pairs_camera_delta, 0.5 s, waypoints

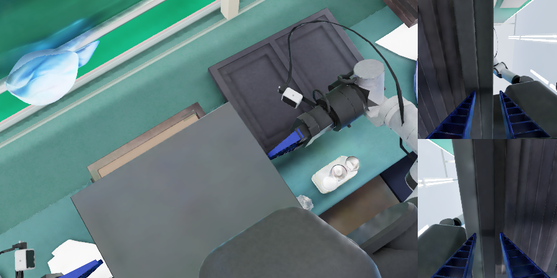R 140 35 937, -87 48 -12, 2 27 96, 39. L -233 254 853, 81 -57 15, -1 -27 -96, 40. Camera 1124, 0 -28 -96

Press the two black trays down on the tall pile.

R: position x=-12 y=+7 z=-3 rotation rx=+0.1 ry=-0.1 rz=+0.0 grip=-1 | L: position x=+0 y=+0 z=+1 rotation rx=-0.2 ry=-0.1 rz=+0.0 grip=-1
